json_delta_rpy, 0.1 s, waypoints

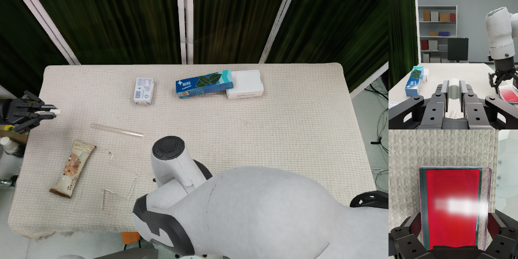R 248 48 32, -26 -3 -97, -97 -3 26, 77. L 463 424 198, 6 -100 0, -100 -6 1, 13. Camera 172 -2 859, 37 2 -93, 6 -100 1

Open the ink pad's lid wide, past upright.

{"right": {"position": {"x": 9.6, "y": 6.6, "z": 8.0}, "rotation": {"roll": 0.7, "pitch": 12.4, "yaw": 1.0}, "grip": 0.79}, "left": {"position": {"x": 0.2, "y": 0.2, "z": -0.3}, "rotation": {"roll": -0.3, "pitch": 0.1, "yaw": -0.2}, "grip": 0.04}}
